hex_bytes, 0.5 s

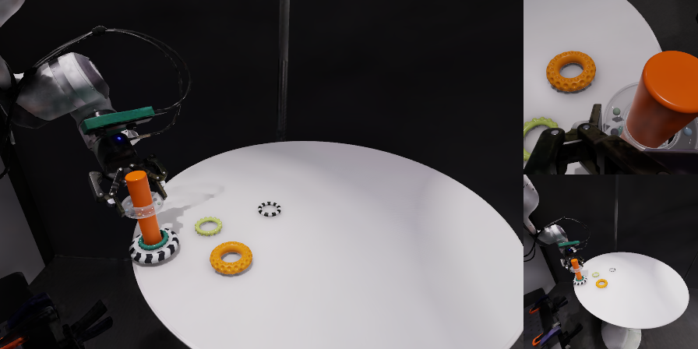R -242 404 592, 53 61 -59, -73 -3 -68, 86. Camera 525, 0 49 87, 100 1 0

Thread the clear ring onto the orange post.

6AA80890E803804803784
